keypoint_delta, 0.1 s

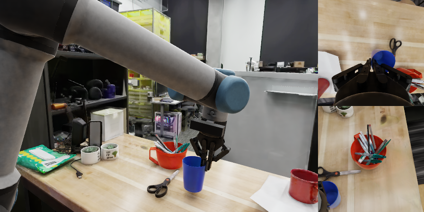R 156 306 618, -9 99 5, -86 -10 50, 4. Camera 426, 0 19 98, 100 -2 0

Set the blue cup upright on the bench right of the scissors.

R527500478497499503505500499
